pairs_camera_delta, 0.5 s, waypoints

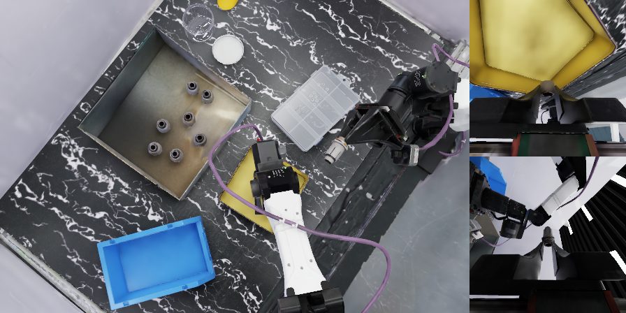R 211 -29 731, -62 75 -23, 45 10 -89, 21. L 93 127 956, 9 17 98, 100 -3 -8, 32. Camera 1027, 0 -14 -99

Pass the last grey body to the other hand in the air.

R: position x=+0 y=+0 z=+0 grip=-21 | L: position x=+16 y=-59 z=-141 rotation rx=+44.6 ry=+11.9 rz=+22.3 grip=-32
